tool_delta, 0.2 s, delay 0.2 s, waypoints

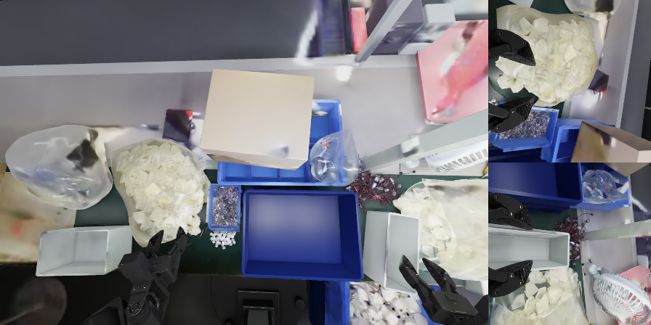R 464 700 -173, 7 79 61, 99 1 -13, 55. L -282 686 -95, -12 75 65, 98 -1 20, 55. Camera 920, -7 98 18, 100 7 0

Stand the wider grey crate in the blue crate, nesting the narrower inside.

R485531490498496500501 L504442500504499496499
